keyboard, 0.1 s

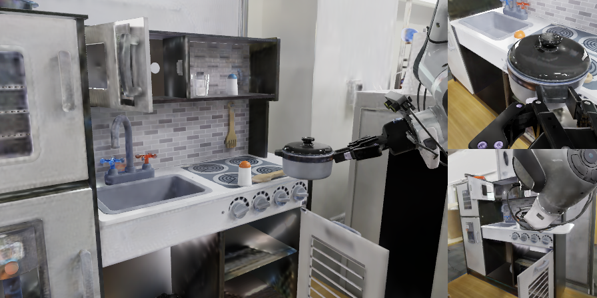R 279 198 848, -90 37 21, 23 0 97, 33. Camera 273, 0 21 98, 100 0 0

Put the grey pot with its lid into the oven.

> a2 f10 s9 x33
